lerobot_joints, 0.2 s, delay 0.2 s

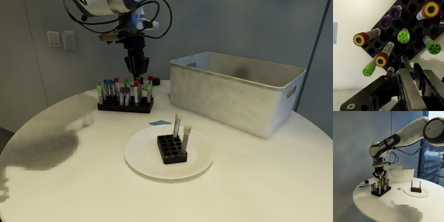R joints 5 19 2 -95 -10 108 39, 627 34 85, -8 -14 -99, 48 86 -16, 17. Camera -57 -355 346, 83 34 -44, 39 -92 3
{"j1.pos": 4.6, "j2.pos": 18.5, "j3.pos": 1.9, "j4.pos": -94.6, "j5.pos": -9.9, "j6.pos": 108.1, "j7.pos": 39.0, "grip.pos": 19}

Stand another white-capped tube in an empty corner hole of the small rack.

{"j1.pos": 4.9, "j2.pos": 19.8, "j3.pos": 2.0, "j4.pos": -90.3, "j5.pos": -9.6, "j6.pos": 103.3, "j7.pos": 39.0, "grip.pos": 0}
